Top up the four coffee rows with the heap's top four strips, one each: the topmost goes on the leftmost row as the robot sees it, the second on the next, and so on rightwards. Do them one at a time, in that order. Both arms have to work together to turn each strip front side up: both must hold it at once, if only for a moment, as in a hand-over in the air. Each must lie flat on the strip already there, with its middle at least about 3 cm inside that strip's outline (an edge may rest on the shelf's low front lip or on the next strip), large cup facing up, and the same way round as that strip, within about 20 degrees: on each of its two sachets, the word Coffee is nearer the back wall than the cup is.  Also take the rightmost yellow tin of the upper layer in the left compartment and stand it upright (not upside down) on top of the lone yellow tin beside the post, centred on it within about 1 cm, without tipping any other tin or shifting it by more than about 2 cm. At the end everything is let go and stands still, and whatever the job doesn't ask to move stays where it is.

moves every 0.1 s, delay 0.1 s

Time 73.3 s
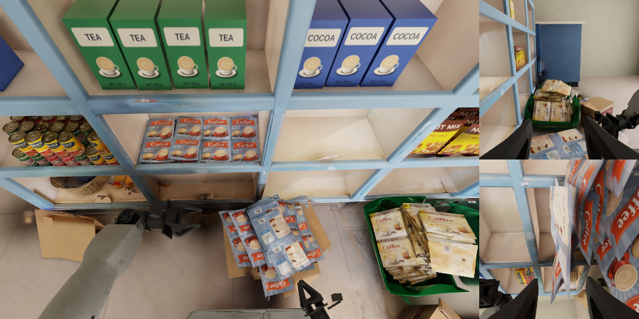C556 R558739278458506590503600495041e566644173 L474670312599483500500501400045e411639211 E500555

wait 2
R497501506
R494501512
R491501520
R489501527
R486500529500499501500e502507517
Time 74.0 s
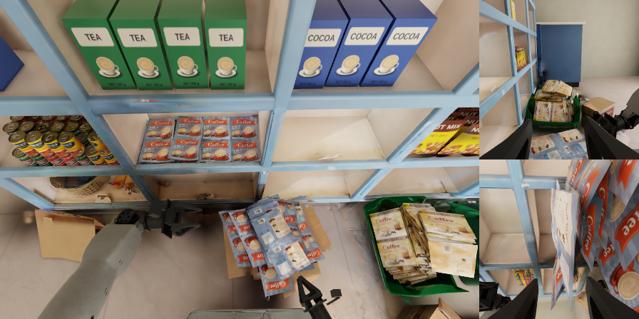C556 R557739282458506591503600495041e565645175 L473669312599483500500501400045e411639211 E500555

R485501527e503507517
R493502515500499500460
R504503506500500499460
R504504500499500499473
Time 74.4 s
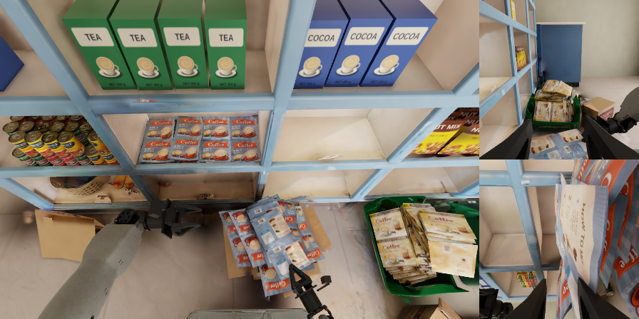C556 R551737292457504590501600496017e565647180 L473669312599483500500501400045e411639211 E500555

R502504498499500499493
R501504498
R501504498
R501503498
R501494499501499499497
R500484499503498498497
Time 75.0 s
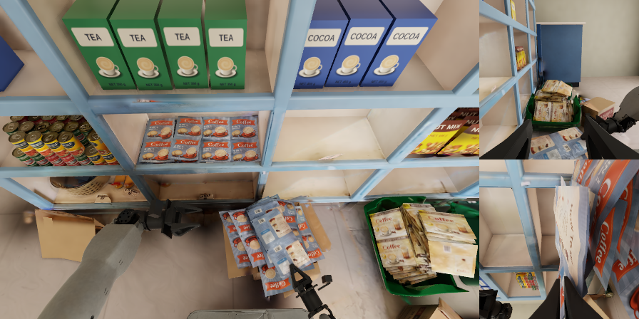C556 R551738292457504590502600496004e565647180 L473669312599483500500501400045e411639211 E500555

R500473498505497497497
R499466499507496497497
R498464503507496497497
R495464506506496497497e513494483
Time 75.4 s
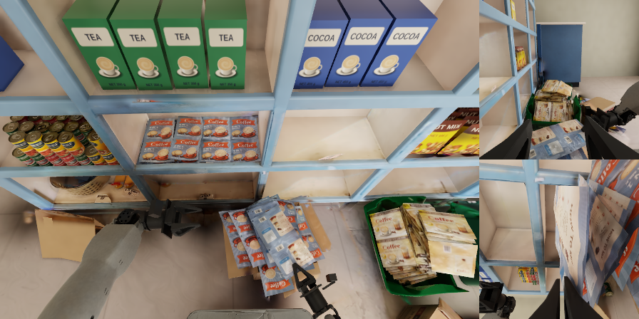C556 R552728291454502589507600502004e568645174 L473669312599483500500501400045e411639211 E500555

R492465508513491493497e522499494
R493467508520487489497
R496470512522486487497
R497468518523486487497
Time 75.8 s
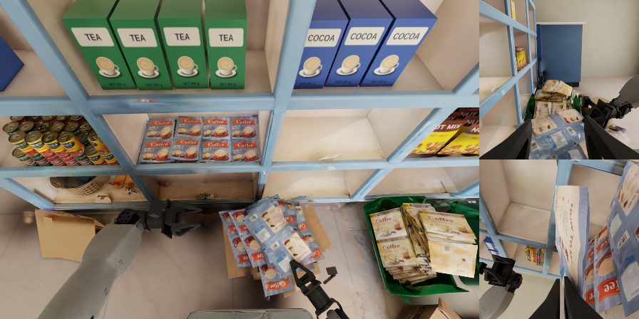C556 R548716292441492581516596521004e575644171 L473669312599483500500501400045e411639211 E500555

R492464520524485487497
R489463520524485487497
R489463519524485488497
R490464519523485488497
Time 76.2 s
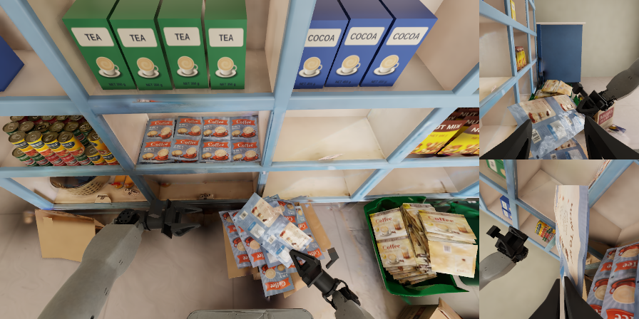C556 R545704297424482563525580554004e585645179 L473669312599483500500501400045e411639211 E500555

R490464519523485487497
R490463519524485487497
R490463519524485487497
R490464519524485487497
